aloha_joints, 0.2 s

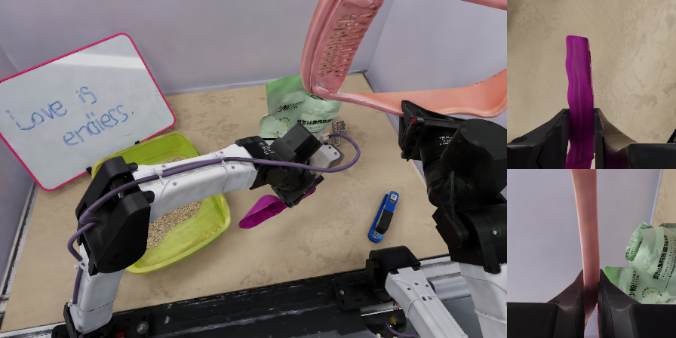R joints 0 24 49 -32 22 89, 221 -337 364, 91 -39 -13, -15 -1 -99, 8. L joints -65 120 100 -35 1 2, 220 -155 106, 22 -50 -84, -92 -40 0, 23. Camera -124 1 749, 56 -9 -82, -16 -99 0
[-1.128, 2.100, 1.738, -0.618, 0.012, 0.029, 0.27, -0.006, 0.416, 0.851, -0.565, 0.387, 1.555, 0.10]

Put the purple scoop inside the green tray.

[-1.072, 1.917, 1.581, -0.510, -0.063, -0.067, 0.00, -0.006, 0.416, 0.851, -0.565, 0.387, 1.555, 0.00]
